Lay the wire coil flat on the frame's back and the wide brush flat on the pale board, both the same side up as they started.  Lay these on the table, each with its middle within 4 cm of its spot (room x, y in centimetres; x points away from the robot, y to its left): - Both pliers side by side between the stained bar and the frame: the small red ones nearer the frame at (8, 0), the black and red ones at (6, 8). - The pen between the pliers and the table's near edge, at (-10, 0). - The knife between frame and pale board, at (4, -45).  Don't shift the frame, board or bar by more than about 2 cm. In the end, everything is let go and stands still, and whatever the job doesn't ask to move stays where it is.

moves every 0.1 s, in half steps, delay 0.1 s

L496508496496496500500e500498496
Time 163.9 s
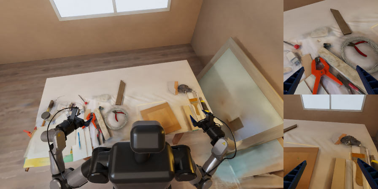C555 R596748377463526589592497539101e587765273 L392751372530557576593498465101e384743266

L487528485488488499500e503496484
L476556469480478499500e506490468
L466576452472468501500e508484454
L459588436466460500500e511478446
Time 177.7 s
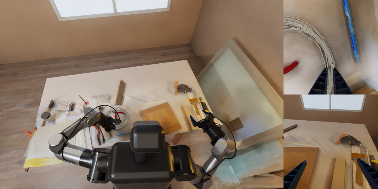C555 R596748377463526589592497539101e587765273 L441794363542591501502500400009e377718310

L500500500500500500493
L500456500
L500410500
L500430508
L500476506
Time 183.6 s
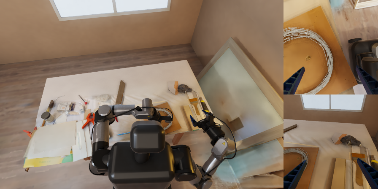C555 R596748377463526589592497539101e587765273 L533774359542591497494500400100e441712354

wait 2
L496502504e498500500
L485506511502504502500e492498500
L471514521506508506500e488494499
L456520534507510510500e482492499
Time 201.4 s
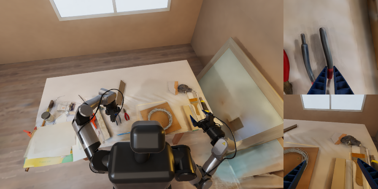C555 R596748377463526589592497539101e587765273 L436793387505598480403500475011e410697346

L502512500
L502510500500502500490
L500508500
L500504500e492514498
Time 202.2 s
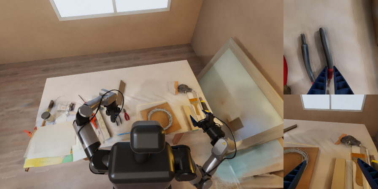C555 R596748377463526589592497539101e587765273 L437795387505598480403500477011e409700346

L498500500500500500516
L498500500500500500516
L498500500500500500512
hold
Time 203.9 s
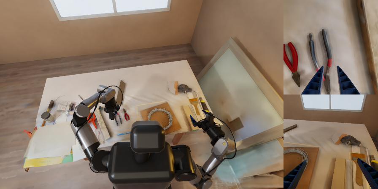C555 R596749377463527589592498539101e587764274 L436783387505598480403500476025e408694344

R493544554478500507500e528488539
R490562576468500506500e539482558
R492578586460504502500e545472568
R498588586456510496500e546464574
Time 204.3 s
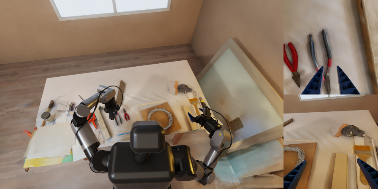C555 R596762391464545582593511535101e594760284 L437783387505598480403500476025e408694344

R512592579455514488500e544456576
R533586566457518480500e542450574
R557572553461524472500e539446568
R572558540468526468500e531446558
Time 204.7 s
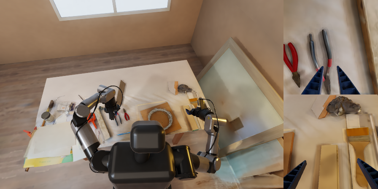C555 R602779403480570569598509520101e601753296 L437783387505598480403500476025e408694344

R577538526478524469500e524452545
R569520515485520473500e516462531
R544508508491512484500e511476521
R516500505496504494500e503490510
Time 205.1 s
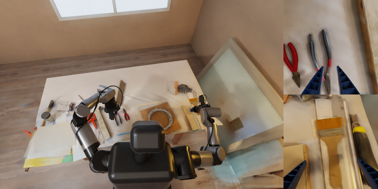C555 R617786408506581558600491502101e606745304 L437783387505598480403500476025e408694344

R504498502
hold
hold
hold
R502510498500500500460
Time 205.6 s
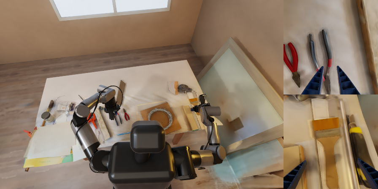C555 R617786408507581558599490502101e606744305 L437783387505598480403500476025e408694344

R502518498500500500460
R498522496500500500468
R496520496500500500488e506494490
R496516498e508490492
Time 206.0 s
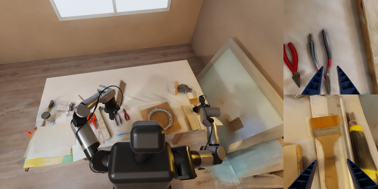C555 R617789408507581558599490502058e606744305 L437783387505598480403500476025e408694344

R500512496
R500510498
R500512498
R498512498
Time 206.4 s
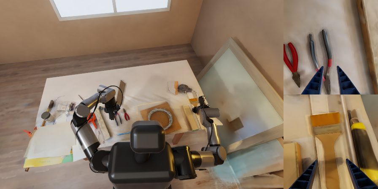C555 R618791408507581558599490502056e607744304 L437783387505598480403500476025e408694344

R498510498
R498504498
hold
hold
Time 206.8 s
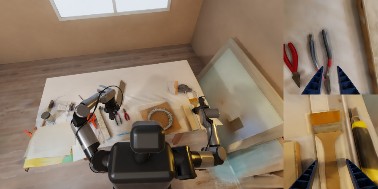C555 R617792407507581558599490502056e607744303 L437783387505598480403500476025e408694344

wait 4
R500500500500500500460
R500500500500500500460
R500502500500500500460
R500502500500500500460
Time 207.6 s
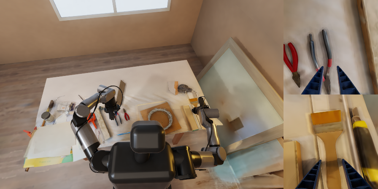C555 R617792407507581558599490502041e607744303 L437783387505598480403500476025e408694344

R500502500500500500460
R500502500500500500460
R500470500
R500440500
R502448506
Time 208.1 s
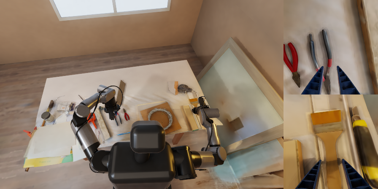C555 R617788407507582557600490502041e607743303 L437783387505598480403500476025e408694344

R502478506
hold
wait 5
R496498494e502500494
R485500475500498502490e505502476
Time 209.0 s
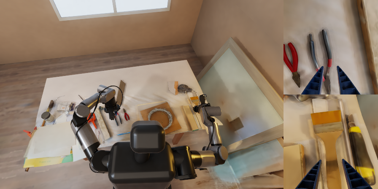C555 R617785407507581558599490502041e609741302 L437783387505598480403500476025e408694344

R472502453500498504490e508506450
R461504430500496506490e509504430
R452502416500496506490e508500416
R450502409500496504490e506496414
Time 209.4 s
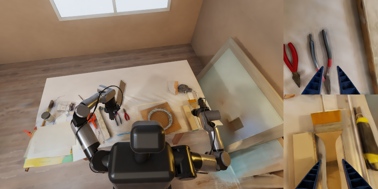C555 R610784397503581559600493504041e610742294 L437783387505598480403500476025e408694344

R448502413498494502490e504492420
R458502428496496502490e501488436
R472500453e500490460
R491500480e499496482
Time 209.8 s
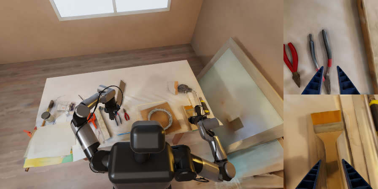C555 R600784381500582558600495507041e611740280 L437783387505598480403500476025e408694344

R498500494
hold
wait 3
R500508500
R500514500
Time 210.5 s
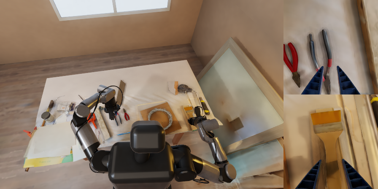C555 R600784380500582558600495507041e611739278 L437783387505598480403500476025e408694344

R500516500
R502514500e506484494
R502512500e508482494
R502512498
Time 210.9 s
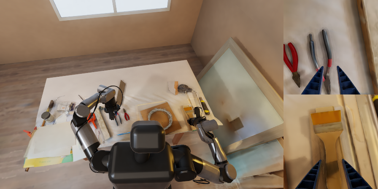C555 R600786380500582558600496507041e611739277 L437783387505598480403500476025e408694344

R500512500
R502508500
R502504500
hold
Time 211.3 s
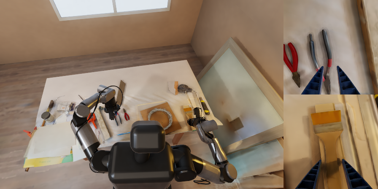C555 R600788380500582557600495507041e611739277 L437783387505598480403500476025e408694344

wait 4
R500500500500500500514
R500500500500500500514
R500500500500500500511
hold
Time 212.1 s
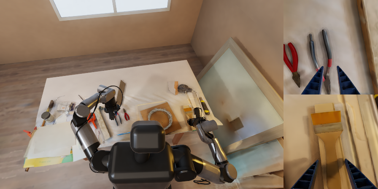C555 R600788380500582557600495507053e611739277 L437783387505598480403500476025e408694344

hold
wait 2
R500480500
R500460500
R500468502
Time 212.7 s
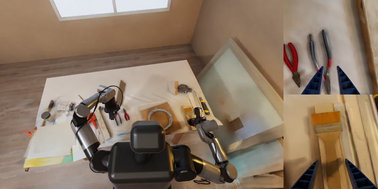C555 R600785380500582557600496507053e612738277 L437783387505598480403500476025e408694344

R500488502
hold
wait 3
R502498504e500500502
R511500513e500502510
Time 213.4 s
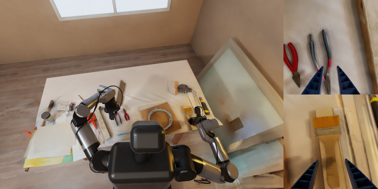C555 R600783380500582558600495507053e612737279 L437783387505598480403500476025e408694344

R525502525e499506518
R536504536e499508528
R546504544502500502500e498508534
R551504553e498508540
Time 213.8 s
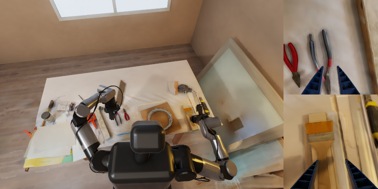C555 R607784387499582558600495508053e612738284 L437783387505598480403500476025e408694344

R555504557504500502500e498506548
R555500561e497504552
R559502559504500502500e495502556
R555500561e493498558
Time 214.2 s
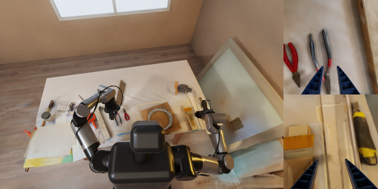C555 R619785398498580559600496509053e612739294 L437783387505598480403500476025e408694344

R553500557504500504500e493496560
R547498554506498504500e491492558
R544498548506500504500e491490554
R536498542e492488550
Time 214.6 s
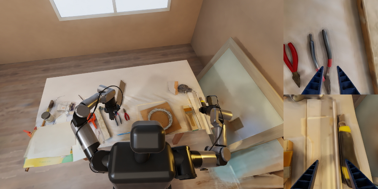C555 R629786408495579561599498510053e610738305 L437783387505598480403500476025e408694344

R530496538504500502500e492486546
R524496531506498502500e492486540
R521498523e492488532
R515498517e495490526
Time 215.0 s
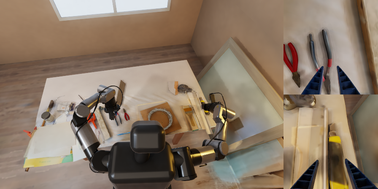C555 R634785414494577563599499511053e609735312 L437783387505598480403500476025e408694344

R507498512502500502500e497492516
R502500506e500496506
R502500500
hold
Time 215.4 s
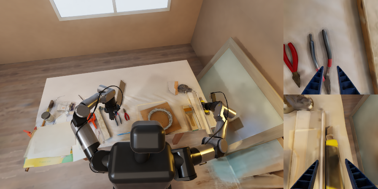C555 R635785416493577564599500511053e608734314 L437783387505598480403500476025e408694344

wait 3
R504508494500498500494
R507514488500494500494
R509516486
R506512490500498502500
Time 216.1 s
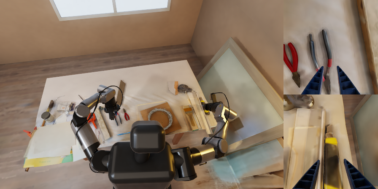C555 R636786414492576564599499514048e608734314 L437783387505598480403500476025e408694344

R502512494
R498512498
R496512500
R498514500
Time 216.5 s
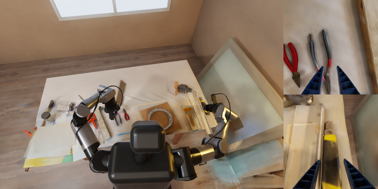C555 R637788414491576564599500514048e608735314 L437783387505598480403500476025e408694344

R500516500
R498512500
R498506500
R498502500
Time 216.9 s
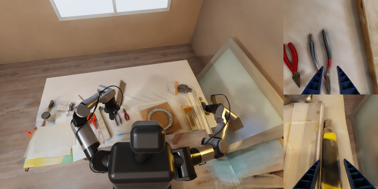C555 R637790414491576564599500514048e608735314 L437783387505598480403500476025e408694344

hold
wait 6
R500500500500500500460
R500500500500500500460
R500500500498500498466
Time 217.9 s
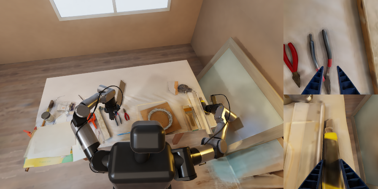C555 R636790414491576564599500514034e608736314 L437783387505598480403500476025e408694344

R500500500498500498467
R500500500500500500467
R500464500
R500430500
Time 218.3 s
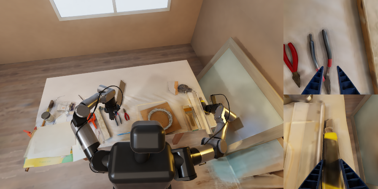C555 R636789413490577563599501514033e608735314 L437783387505598480403500476025e408694344

R504438504
R504476504
hold
hold
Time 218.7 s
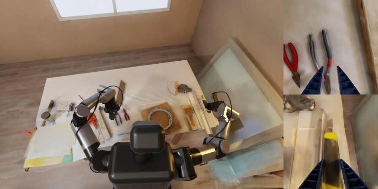C555 R637781414491577564599500514033e609732313 L437783387505598480403500476025e408694344

R500496502
R500496502
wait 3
R498498500e500500500
R494496500500500498490e502502494
R488494497500498496490e505504486
R480494495500498494490e507506478
R472494493500498492490e507508470
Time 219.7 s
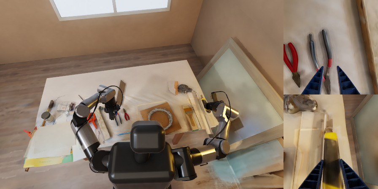C555 R634780414492577564599498515033e610733311 L437783387505598480403500476025e408694344

R461494488500496492490e510508466
R449496483500494492490e510508460
R435496479500492492490e510506458
R423500474500492494490e510504454
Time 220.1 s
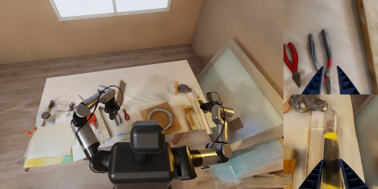C555 R623779411493577564598494518033e612734304 L437783387505598480403500476025e408694344

R413502468500490496490e508502454
R404506459500488498490e508502452
R398506453500488500490e508498452
R397508447500488502490e506496454
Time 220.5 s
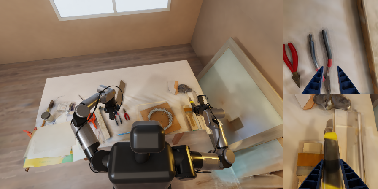C555 R603779403489577563597493524033e613734295 L437783387505598480403500476025e408694344

R399508443500488504490e506494458
R405508443498488506490e504494462
R417506446498490506490e503494470
R430504452498492504490e503494474
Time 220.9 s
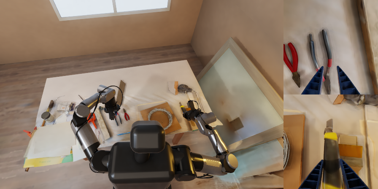C555 R585780394482577562595498531033e614733289 L437783387505598480403500476025e408694344

R448504463498492502490e501494480
R469502478e501496488
R488502491e500498492
hold
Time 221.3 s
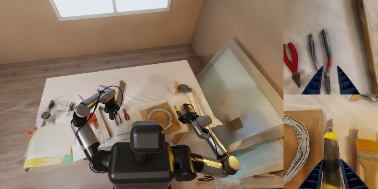C555 R576781387478577560594499535033e615733285 L437783387505598480403500476025e408694344

hold
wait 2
R500514498
R498526498
R498532496
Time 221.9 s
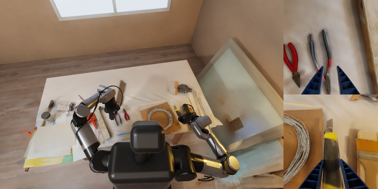C555 R575783387478577560594499535033e614733285 L437783387505598480403500476025e408694344

R498526498
R500520498
R500516500
R500514500
